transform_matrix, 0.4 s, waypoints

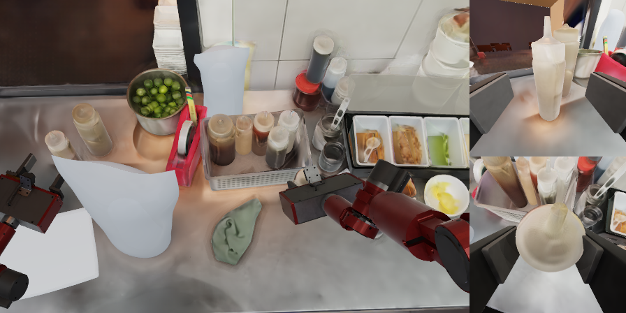R 452 -177 208, 58 17 -80, 27 -96 -1, 51. L 553 417 122, 92 -38 -12, -38 -92 0, 78. Camera 65 -11 1197, 42 -2 -91, -4 -100 0
right matrix: 0.769 0.267 0.580 0.452 0.209 -0.964 0.167 -0.177 0.604 -0.008 -0.797 0.208; gripper: 0.051
left matrix: 0.111 -0.380 0.918 0.553 -0.048 -0.925 -0.377 0.417 0.993 -0.002 -0.121 0.122; gripper: 0.078

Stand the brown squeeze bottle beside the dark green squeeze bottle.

right matrix: 0.774 0.265 0.575 0.409 0.211 -0.964 0.161 -0.250 0.597 -0.003 -0.802 0.168; gripper: 0.010
left matrix: 0.106 -0.380 0.919 0.552 -0.044 -0.925 -0.377 0.416 0.993 -0.001 -0.115 0.122
